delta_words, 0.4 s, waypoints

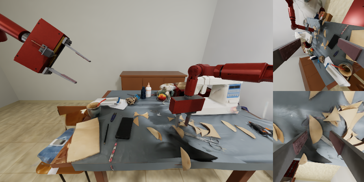R 257 378 416, 0 100 0, 99 0 17, 54. L -222 66 367, 80 60 5, -55 77 -32, 94. Base. Camera 426, 0 38 92, 100 0 0

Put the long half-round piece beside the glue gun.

R left 5 down 31 away 1 tipnear 1 ccw 3 tipleft 6 open 1 L right 0 tipaway 0
